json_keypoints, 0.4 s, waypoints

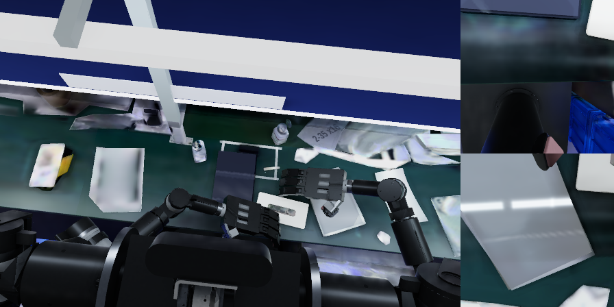R 358 -343 67, -64 34 -69, 76 38 -52, 117, tips -36 85 167, 67 209 225, 64 236 201, 63 256 169. L 182 -68 62, -87 -33 -37, -50 58 65, 117, tips -32 -93 162, 55 -217 211, 50 -242 185, 45 -259 152. Camera 22 -24 1405, 34 2 -94, 11 -99 2
{"right": {"points": [435.2, -383.2, 149.4, 306.1, -368.7, 102.2, 410.8, -316.5, 30.9], "thumb": [-35.8, 85.1, 166.8], "index": [67.3, 208.6, 225.3], "middle": [64.3, 236.4, 200.8], "ring": [62.8, 255.9, 168.8]}, "left": {"points": [286.3, -29.0, 106.7, 148.1, -28.5, 106.4, 216.0, -107.6, 17.4], "thumb": [-32.2, -92.9, 162.1], "index": [55.2, -217.2, 210.9], "middle": [49.7, -242.4, 184.7], "ring": [44.7, -259.0, 151.8]}}

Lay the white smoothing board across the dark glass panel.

{"right": {"points": [435.1, -382.7, 163.4, 305.7, -368.5, 117.3, 409.4, -316.2, 45.2], "thumb": [-35.0, 85.7, 166.3], "index": [67.3, 208.4, 225.2], "middle": [63.4, 236.5, 200.9], "ring": [62.0, 255.7, 168.7]}, "left": {"points": [287.2, -28.4, 122.4, 149.1, -28.3, 120.6, 218.0, -107.1, 32.5], "thumb": [-31.6, -93.3, 161.7], "index": [55.5, -217.3, 210.9], "middle": [49.7, -242.5, 184.8], "ring": [44.3, -259.2, 152.0]}}
